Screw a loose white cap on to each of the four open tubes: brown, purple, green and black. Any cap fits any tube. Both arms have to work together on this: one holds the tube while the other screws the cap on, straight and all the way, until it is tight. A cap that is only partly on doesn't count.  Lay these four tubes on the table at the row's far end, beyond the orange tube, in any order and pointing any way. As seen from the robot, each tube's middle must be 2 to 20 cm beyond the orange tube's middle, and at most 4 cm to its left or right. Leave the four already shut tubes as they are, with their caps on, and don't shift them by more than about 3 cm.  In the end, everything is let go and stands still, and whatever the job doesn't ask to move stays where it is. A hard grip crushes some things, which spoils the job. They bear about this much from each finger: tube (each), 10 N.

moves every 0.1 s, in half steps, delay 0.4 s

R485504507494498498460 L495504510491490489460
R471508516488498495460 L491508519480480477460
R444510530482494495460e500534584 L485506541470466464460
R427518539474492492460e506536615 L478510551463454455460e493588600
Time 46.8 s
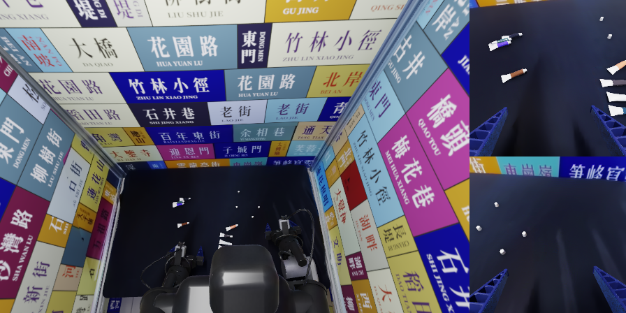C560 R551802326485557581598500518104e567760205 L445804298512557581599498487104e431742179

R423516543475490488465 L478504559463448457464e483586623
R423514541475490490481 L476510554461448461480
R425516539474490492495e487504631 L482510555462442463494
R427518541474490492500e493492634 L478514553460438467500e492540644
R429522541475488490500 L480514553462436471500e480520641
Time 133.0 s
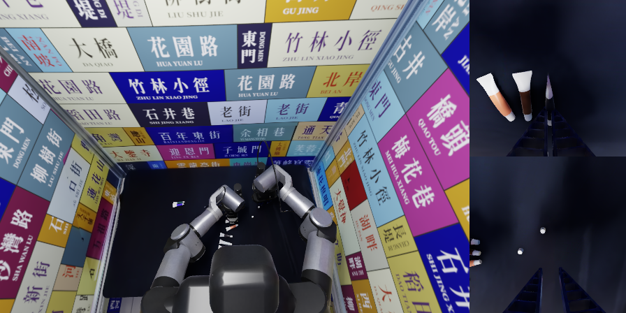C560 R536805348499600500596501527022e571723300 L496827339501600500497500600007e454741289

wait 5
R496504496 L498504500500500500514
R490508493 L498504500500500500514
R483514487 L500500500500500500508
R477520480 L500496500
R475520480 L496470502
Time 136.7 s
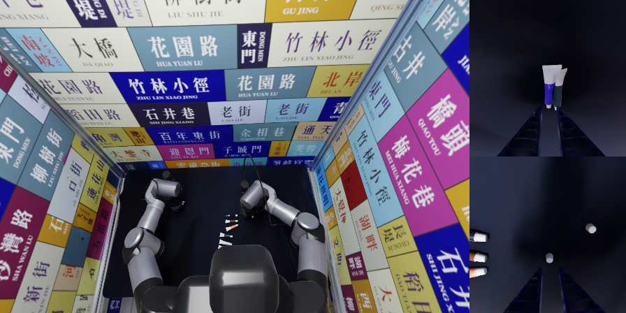C560 R521823337500600500595499531022e563733298 L422823355499600507481493598019e415735286

R500508500 L500510498
R502508500 L500510498
R500510500 L500512500
R502512498 L502514498
R500512498 L502512500
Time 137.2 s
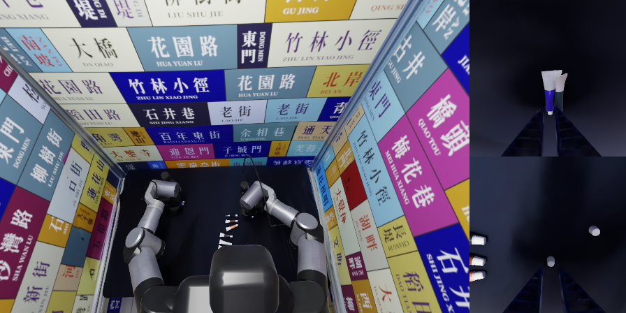C560 R521825337500600500595500531022e563733297 L421825354499600507485493599015e415735287

R500510500 L502510500
R500508500 L500508500
R502508500 L500508498
R502504500 L500504498
R500500500 L500500500
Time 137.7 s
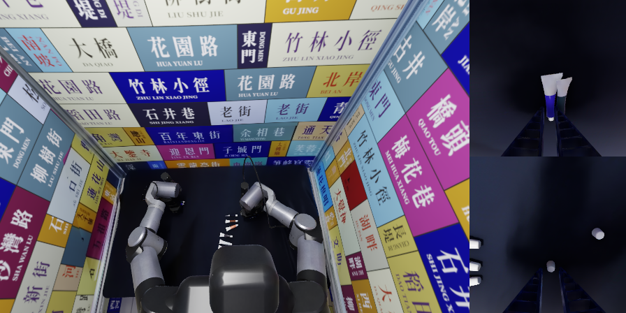C560 R521827337500600500595500531022e562734297 L421827355500600507485493599015e417736287

hold
R500498500
R500496500
hold
hold
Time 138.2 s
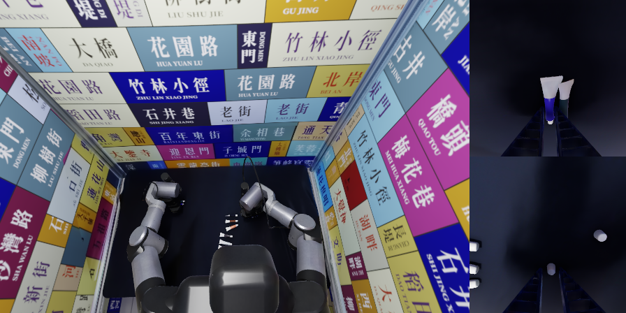C560 R521828337500600500595500531022e561735297 L420828355499600507485493599015e418736288

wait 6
R502502500 L500502500
R502504500 L500504500
R502504500500500500485 L500502500500500500495
R502504500500500500485 L500500500500500500495
R500504500500500500493
R500502498
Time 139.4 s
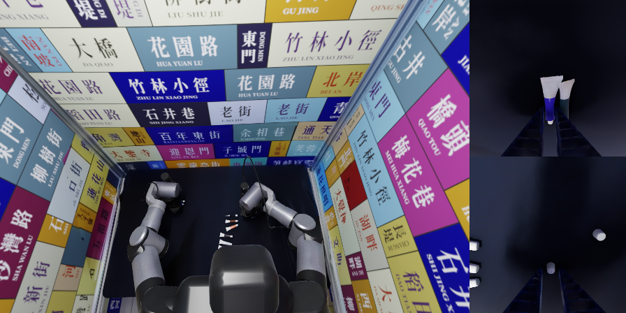C560 R521828337501600500595499531022e561735297 L420829354500600506485494599015e419736288

hold
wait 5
R494474500 L508472497
R486444499 L514444495
R446410504507492519500 L551430487513506489500
R452440503507492519500 L549456487513506487500
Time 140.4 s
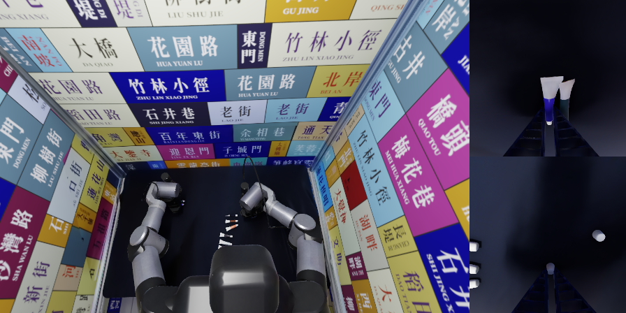C560 R521828337500600500595499531009e562734297 L420829355500600506485494599012e418736287

R442436502510490525500 L568450477515510481500
R406422500522482552500 L604446473535516458500
R377414504535474575500 L629454467552522443500
R372438497539474577500 L629474455554520444500
R364450501541478577500 L635478459558520444500e511582368
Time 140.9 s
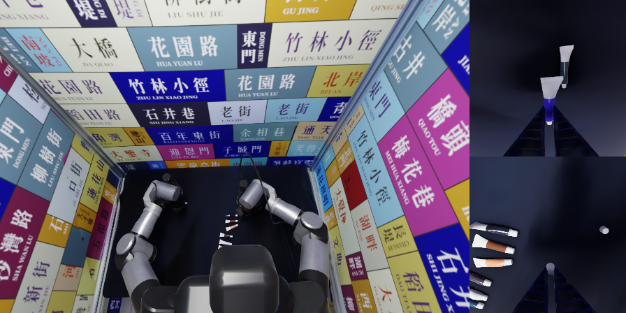C560 R513814337491600503594508534009e567732297 L430816352507599513486488598012e407737278

R400480501530484556500 L603490467543512457500e531570402
R435504506521492538500 L564500476526504470500
R469506508511498519500 L526498494515502485500
R494504502 L500506496
R498496502 L496502502
